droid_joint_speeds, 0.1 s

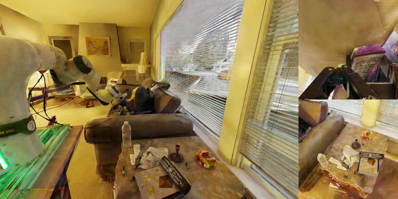R joints 76 87 -29 -50 -19 131 86, 494 606 137, 65 -23 -73, 7 97 -25, 53. Camera 346 -469 579, 26 93 -27, 96 -26 2

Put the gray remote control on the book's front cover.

[0.24, -0.59, -0.11, -0.91, -0.03, 0.18, 0.12, 0.86]
